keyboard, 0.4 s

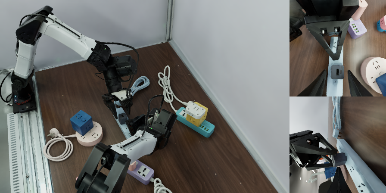R -58 833 651, -62 36 70, 28 93 -24, 0. L -84 829 688, 24 81 -54, -88 -5 -48, 51. Camera 896, 0 73 69, 100 0 0

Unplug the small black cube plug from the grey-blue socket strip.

R> d2 L> d3 f10 s4
